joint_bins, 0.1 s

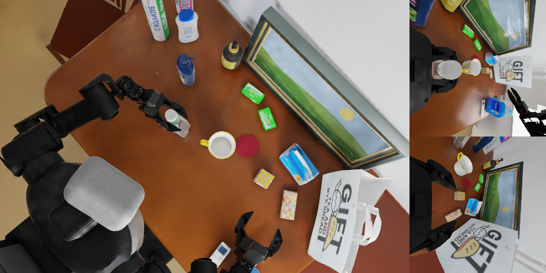R joints 20 -7 -29 -154 19 69 60, 372 -341 217, 79 20 -58, 27 -96 3, 92. L joints 10 24 -2 -131 -11 40 -70, 368 92 147, 28 -78 -56, -94 -34 0, 39. Camera 279 -149 1530, 9 11 -99, 76 -65 0

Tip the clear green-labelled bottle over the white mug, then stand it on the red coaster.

128 128 128 128 128 128 128 255 120 130 118 125 121 142 128 104
